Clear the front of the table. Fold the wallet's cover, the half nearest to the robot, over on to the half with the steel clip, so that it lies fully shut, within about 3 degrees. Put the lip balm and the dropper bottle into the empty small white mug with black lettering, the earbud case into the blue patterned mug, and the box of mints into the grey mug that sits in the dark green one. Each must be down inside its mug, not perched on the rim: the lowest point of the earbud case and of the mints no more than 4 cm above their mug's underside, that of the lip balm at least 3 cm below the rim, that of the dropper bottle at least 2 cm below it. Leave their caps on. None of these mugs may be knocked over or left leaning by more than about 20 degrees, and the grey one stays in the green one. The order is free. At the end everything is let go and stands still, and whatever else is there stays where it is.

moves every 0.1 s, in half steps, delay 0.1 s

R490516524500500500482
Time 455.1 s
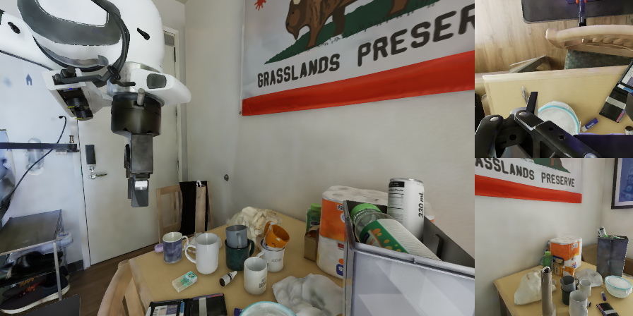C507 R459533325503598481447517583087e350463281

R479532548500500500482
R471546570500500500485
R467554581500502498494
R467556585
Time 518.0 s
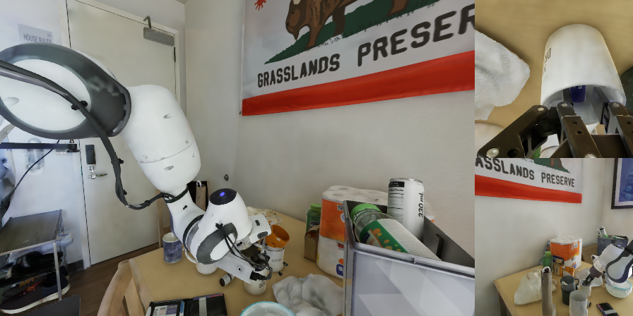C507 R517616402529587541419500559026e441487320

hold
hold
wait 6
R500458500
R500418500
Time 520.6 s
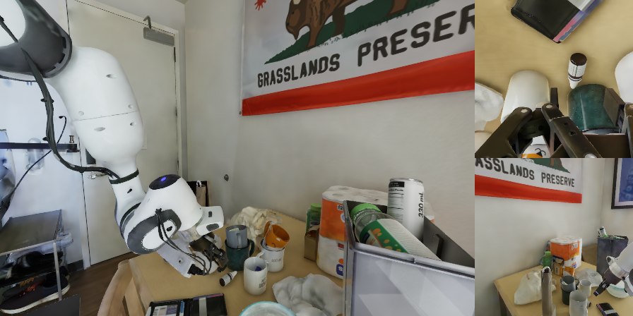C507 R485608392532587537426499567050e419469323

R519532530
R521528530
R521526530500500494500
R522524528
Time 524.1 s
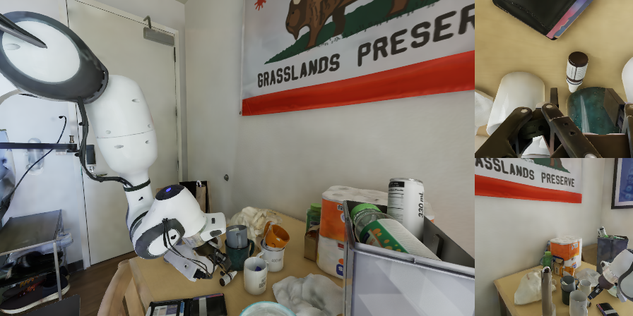C507 R488614398535587536427501568050e423475331

R498522504
R502542508
R506558514
R510568518
R516568522
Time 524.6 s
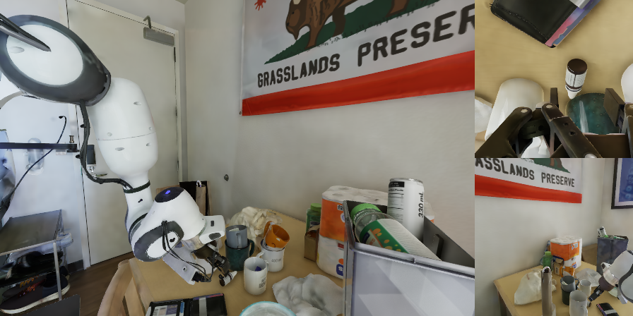C507 R487618397533587536427500568050e425477332

R520554522
R522548524
R522542522
R520538522
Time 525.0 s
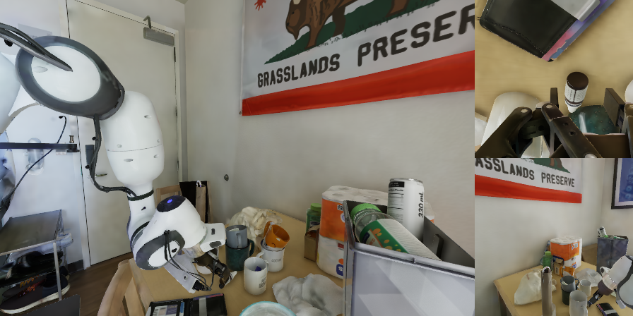C507 R487623399533587536427499569050e428481335

R520538520
R518540518
R518540518
R518538516
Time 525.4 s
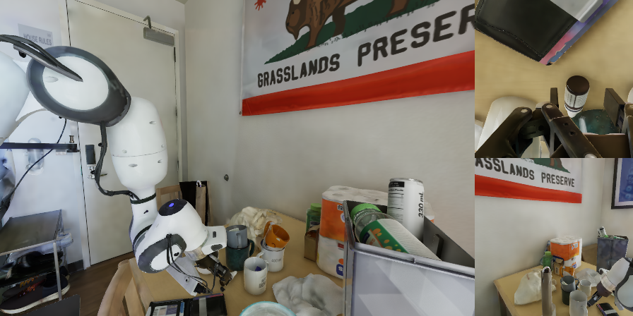C507 R488626400533587536427499568050e430483336

R518532514
R518526514
R516522512
R516520512
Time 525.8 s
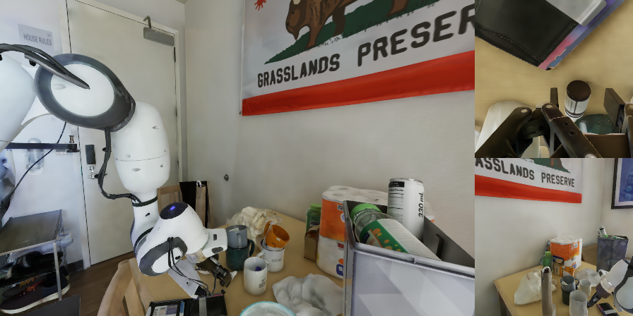C507 R488628400533587536427499568050e431485337

R514520512
R514520510
R512520510
R508516508
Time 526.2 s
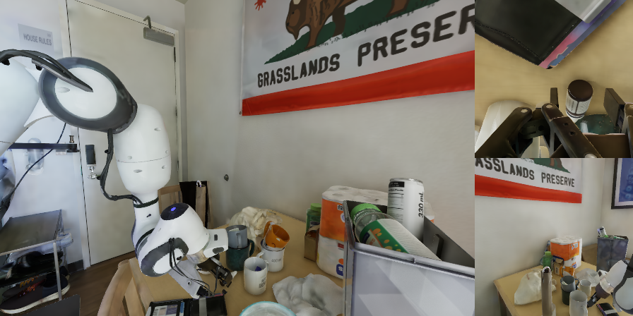C507 R489629401534587536427500568050e432486338

R506508504
hold
R502496498
R500494498
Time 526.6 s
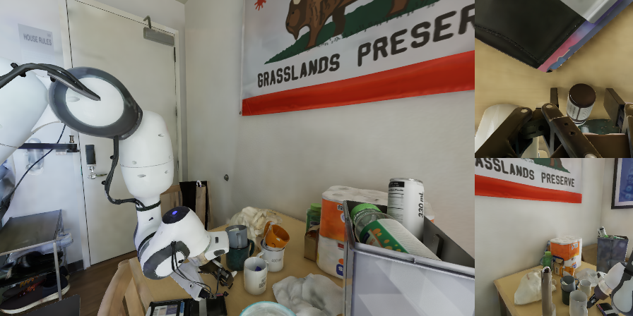C507 R490631402534587536427501568050e432488339

R498494498
R496494498
R496496498
R496496498
R496496498
R496496498
R496496498
R496496498
R496496498
R496496498
R496496496
R496498496
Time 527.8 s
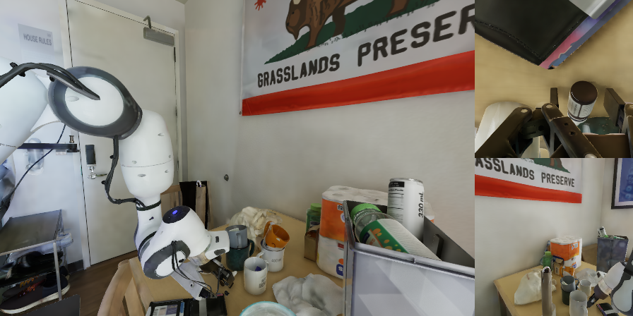C507 R490630402535586536427501568050e432488339

R496500496
R496500498
hold
hold
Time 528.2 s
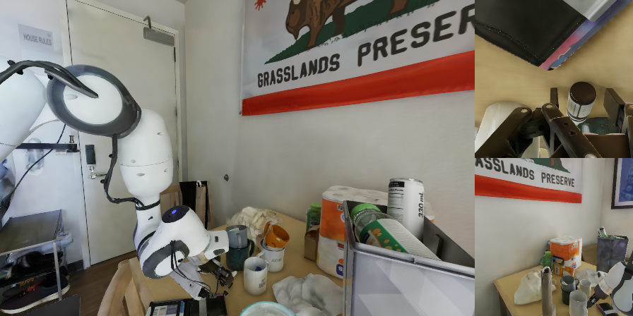C507 R490630401535587536427501568050e432488339

hold
hold
R500500500502500502460
R500500500502500502460
R500502500500500502460
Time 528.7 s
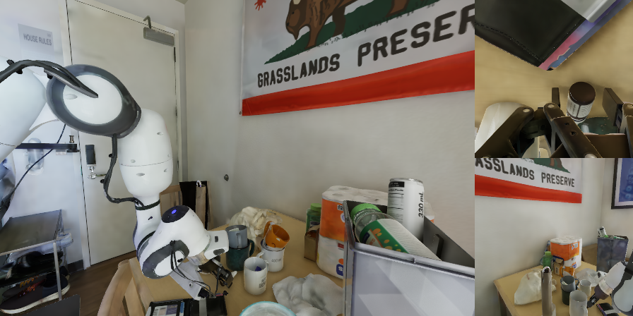C507 R490630402534587537427500568038e432487339

R502502500500500502462
R500502500500500500471
R500502502500500500474
R500502502500500500474
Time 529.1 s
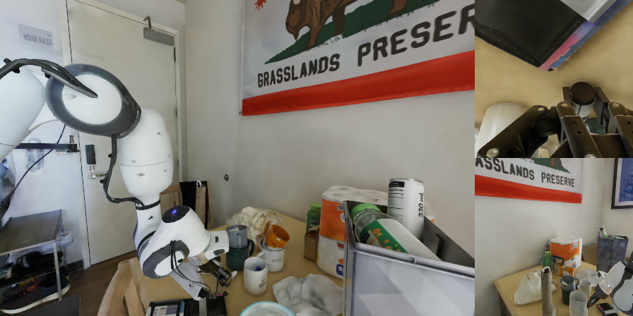C507 R490630401534587536427500568026e432486338

R500502502500500500474
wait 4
R500462502
R500422502
R498376490
R492344474
R487340456502506504490
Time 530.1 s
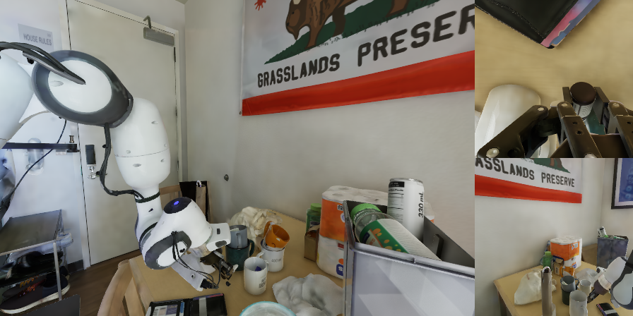C507 R491622403534586537426500568026e428482335

R481348444504510508490
R481384446510522516490
R483418450514532522490
R487446458516540524490
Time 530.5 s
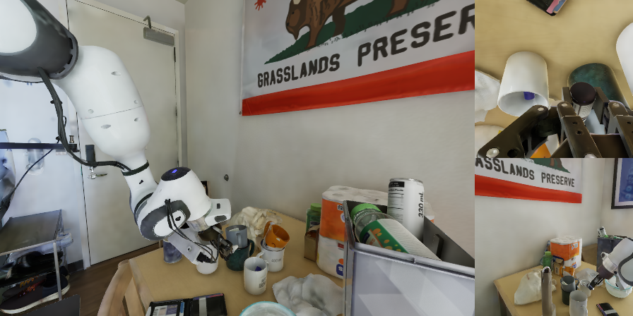C507 R490600397531587538433492573026e418468320

R491462468518544526490
R492468472520546528490
R494468474519546530490
R497472468519548530490
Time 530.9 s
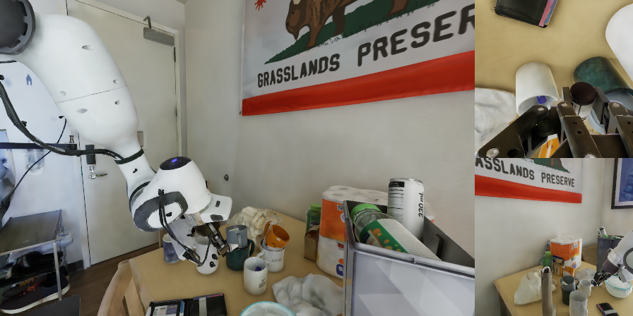C507 R488595392526588539451477584026e415464311

R501478464517548530490
R509484468518550528490
R518486474516550528490
R528488492515550530490
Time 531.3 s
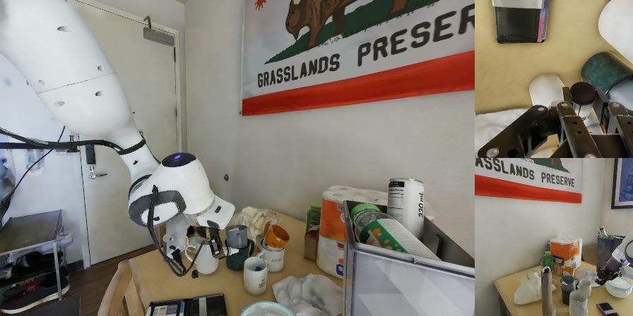C507 R488594386521589540476465590026e414463305

R536486507517550530490
R546482523517550530490
R552484529517550530490
R553486535517550532490
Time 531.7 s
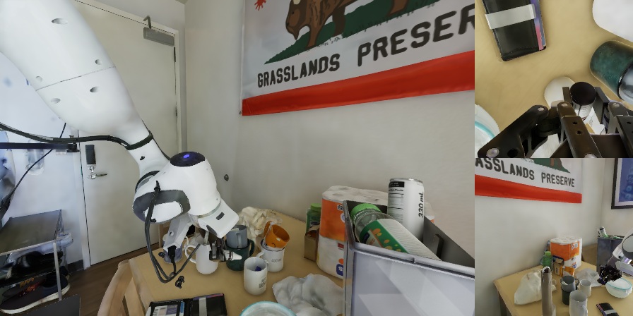C507 R491594385517590540503459591026e414464304

R553490539519550534490
R553492539519550534490
R555494539517550534490
R555496539515550534490
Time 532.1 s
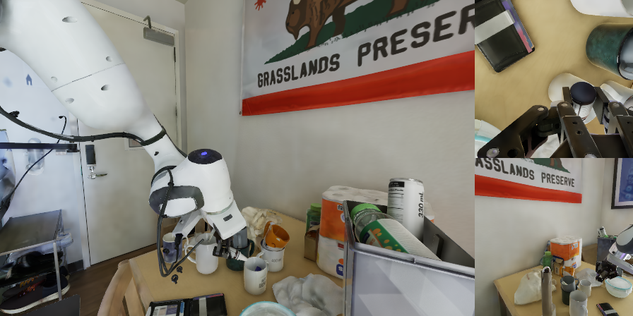C507 R496593388512590542530456585026e417465306

R553496539515550534490
R553498539515550536490
R553498539513550536490
R555500537513550536490
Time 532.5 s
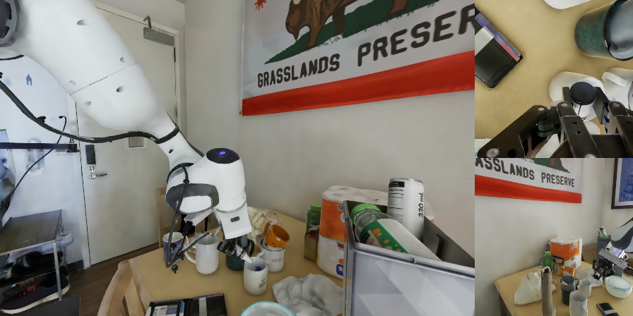C507 R500593390507590543553460575026e421467307

R555500537511552536490
R553502537511552536490
R553502537509550538490
R553502537509550538490
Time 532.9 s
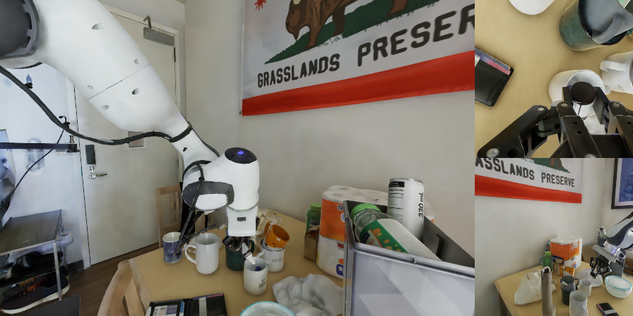C507 R505592393502589545577470556026e425470308

R555504537509550538490
R555504537507548536490
R551506535507544532490
R545508533506538528490
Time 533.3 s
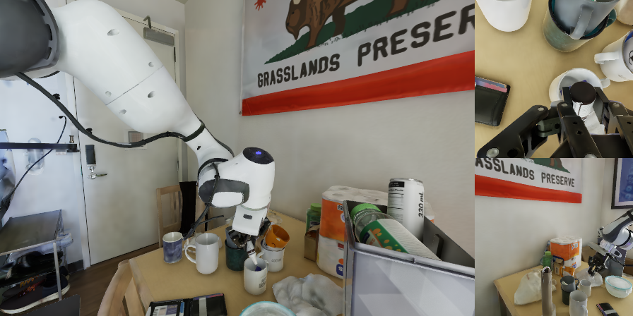C507 R510592395497589546590482540026e428473310

R536508527506526520490
R534508525504524518490
R534506523504526518490
R536506523504528520490
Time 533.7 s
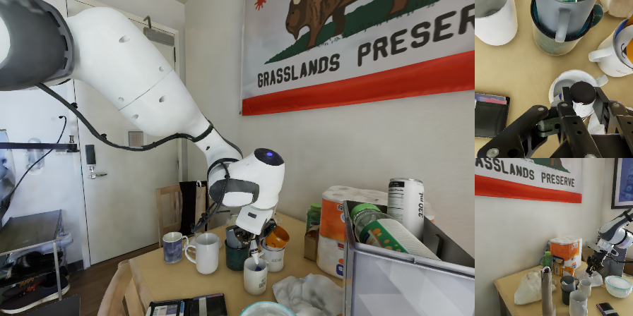C507 R513592397494588547596492527026e432475311

R536506525504528520490
R532508523504520514490
R528508520504514510490
R522508516504510506490
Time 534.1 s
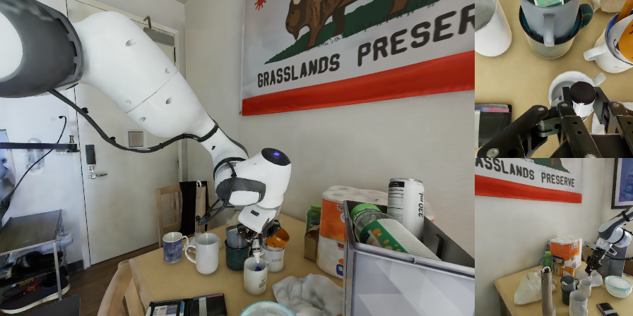C507 R515592398492588548598498519026e433477312

R520508514504508504490
R518508512504508504490
R518508512504508504490
R516508512504506502490
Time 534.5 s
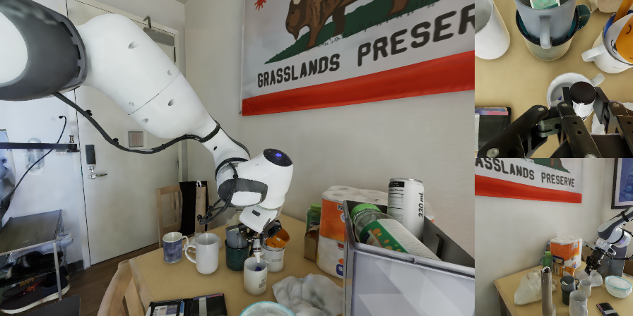C507 R516592399492587548599499517026e434478312

R512506508
R506504506
R504500502
hold
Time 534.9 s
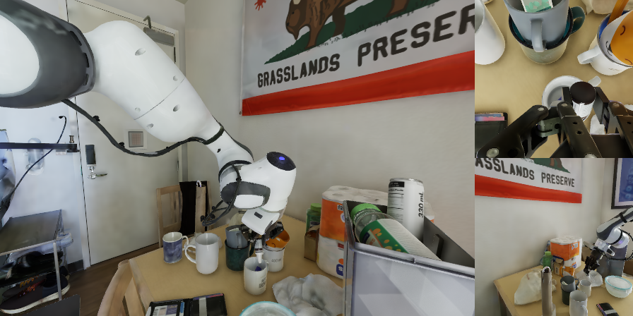C507 R517593400492586550599500515026e435479313

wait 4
R496510510
R494520524
R491536532
R491548534
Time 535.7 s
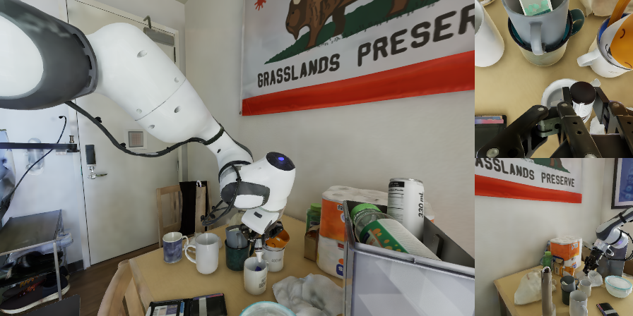C507 R517593402492586550599500516026e436480314

R496558520
R500562506
R504560494
R506554488
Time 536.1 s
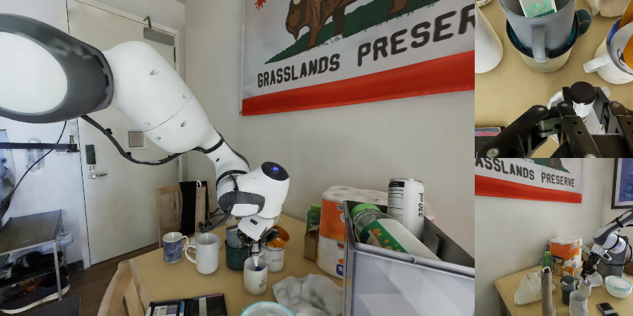C507 R515602405492586550599501514026e439483316

R506544488
R504530492
R502524494
R502520494
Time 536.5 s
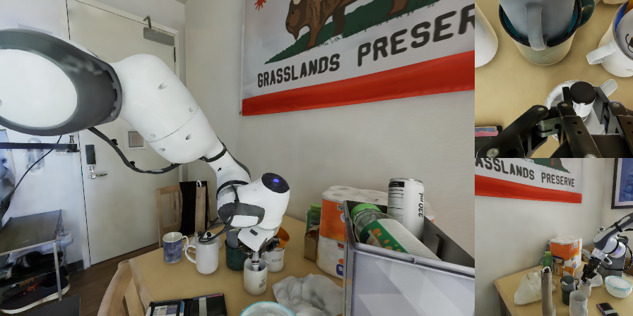C507 R515607404492586550599501513026e441485316

R500522494
R500524492
R498526492
R498524492
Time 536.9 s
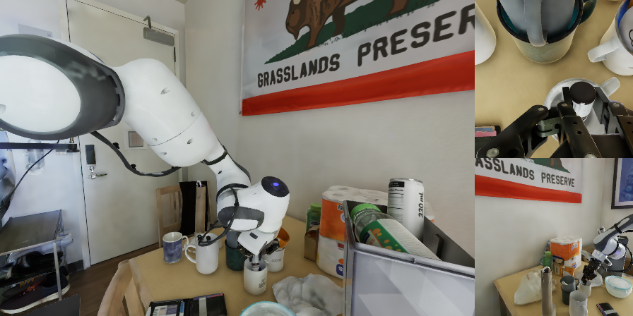C507 R515609404492586550599501513026e442487316

R498518494
R498512494
R498506494
R500504494
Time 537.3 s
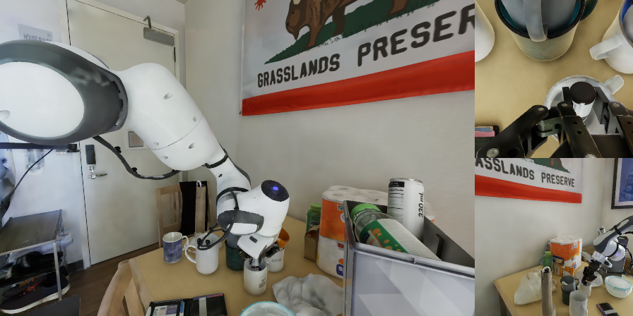C507 R515611403492586550599501513026e442487316

R500504494
R498504494
R498504494
R498504496
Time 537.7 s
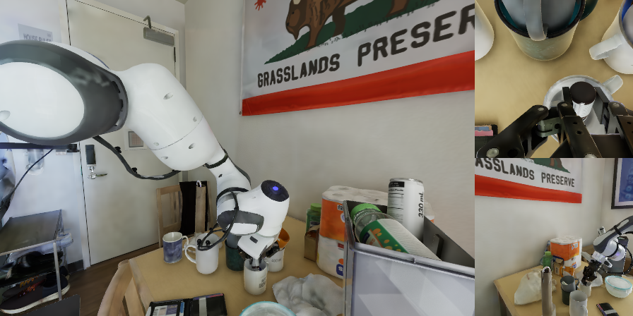C507 R515611403493587550599500515026e442488316

R496502496
hold
hold
R498498502
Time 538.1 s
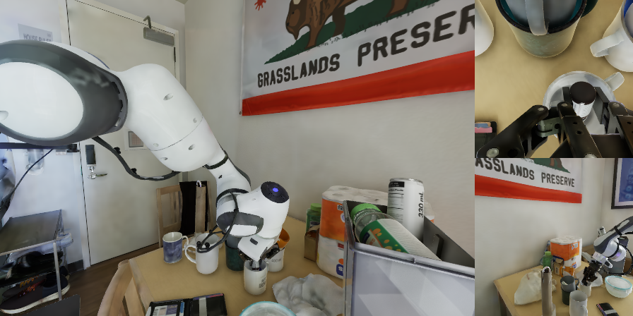C507 R515612402493587549599500515026e443488316

R498498502
hold
hold
hold
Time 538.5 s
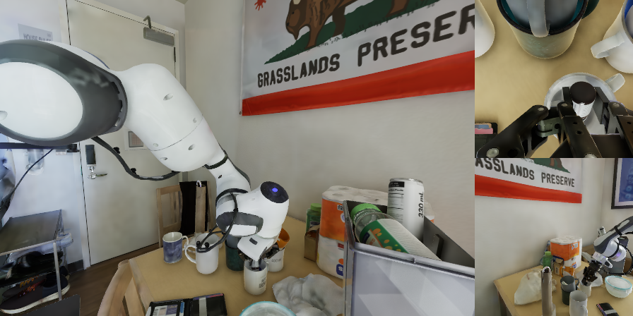C507 R515612403493586550599500515026e443488315

hold
R500500500498500500514
R500500500498500500508
R500500500498500500508
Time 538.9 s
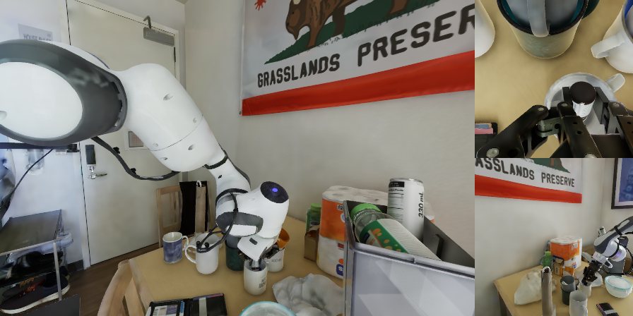C507 R515612403493586550599500515029e443488315

hold
hold
hold
hold
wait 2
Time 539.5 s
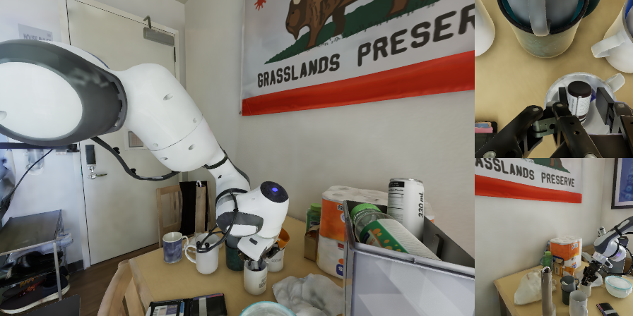C507 R515612403493587549599500516034e443488315

hold
hold
hold
hold
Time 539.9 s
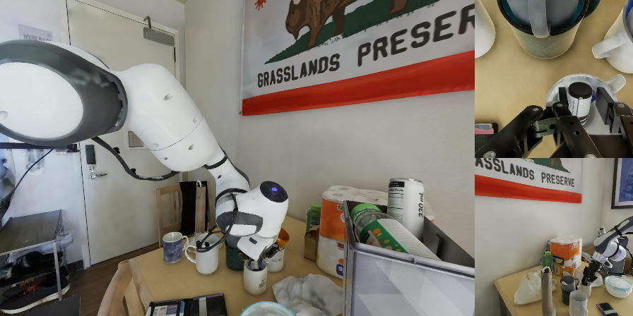C507 R515612403492587549599500515034e442488315

hold
hold
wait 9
R498460500
R498420500
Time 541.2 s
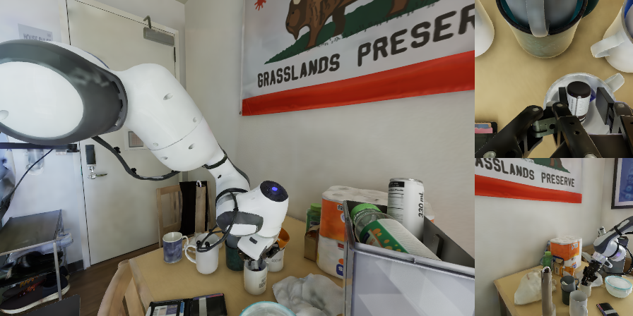C507 R515611403493587549599499515034e442487316

R476414492498488492500
R452424481494476480500
R426448471492464474540
R409468460489458470540
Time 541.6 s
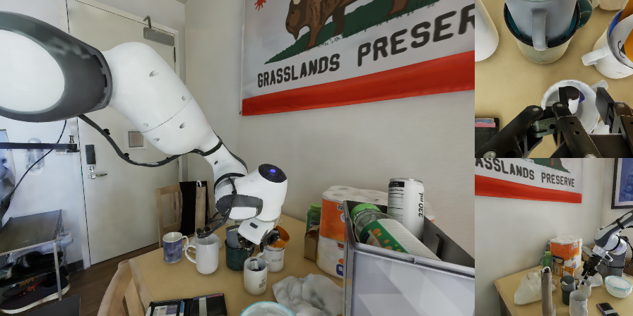C507 R513599403495588547597493523037e435480315

R407482454489456466540
R409488450489454466540
R413498448489454466533
R415506449487452466525
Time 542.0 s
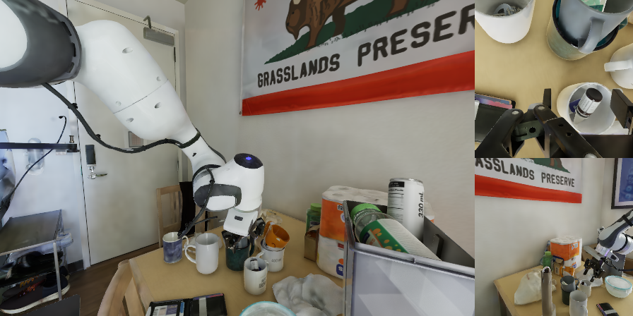C507 R502597399499591542588481543071e427472314

R419514451487452466516
R421520453487450468508
R425524455487450470500
R429524457487450470500
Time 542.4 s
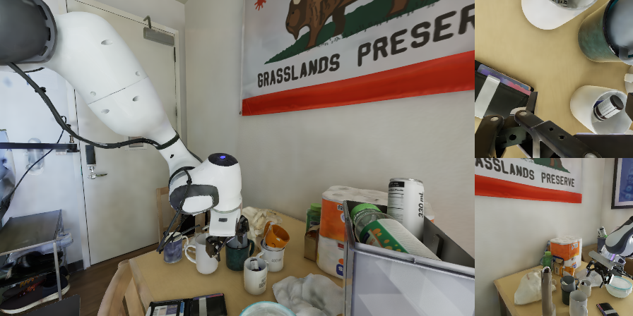C507 R491600394504593536572472563087e420468314

R431526459487450470500
R431524461487450470500
R431526461487448470500
R433524463487448470500
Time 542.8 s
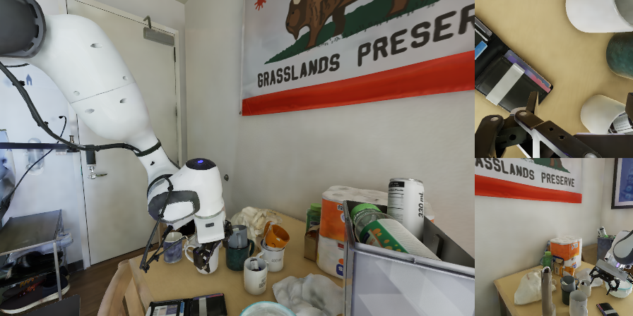C507 R483604390508594532554469578087e417466314

R431526465484448472500
R431526467484448472500
R431526465483448470500
R431526465483450470500
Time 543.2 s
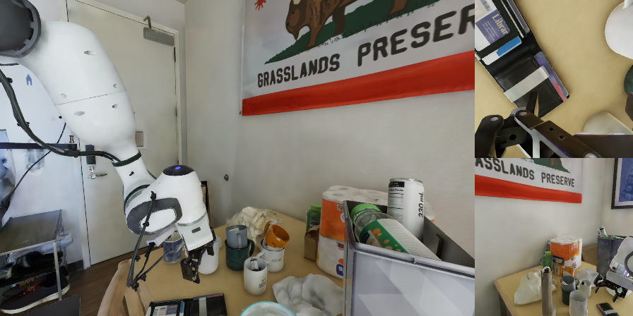C507 R473609386514595527527470592087e413464317

R437520469484458474500
R440514475486466478500
R448508481490472482500
R450508483490474484500
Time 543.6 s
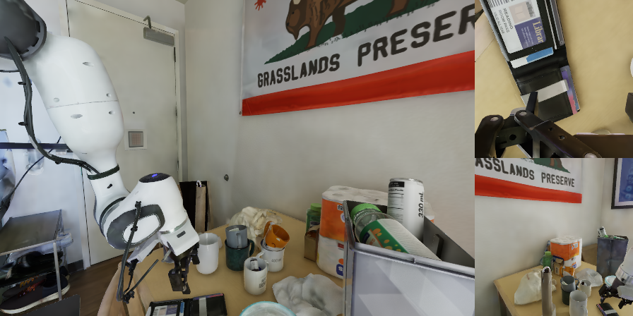C507 R466613382519596522508476597087e408464323

R450512479488474484500
R450518475486476484500
R448520473484476484500
R448524473484476482500
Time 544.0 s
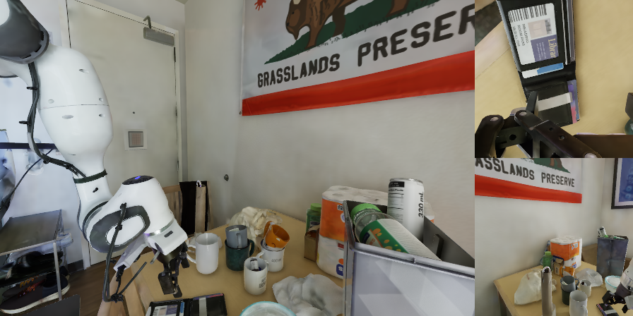C507 R458615380525595518496482598087e399463330

R454528471482480484500
R463530469482484484500
R475528470482486484500
R484524472482488486500
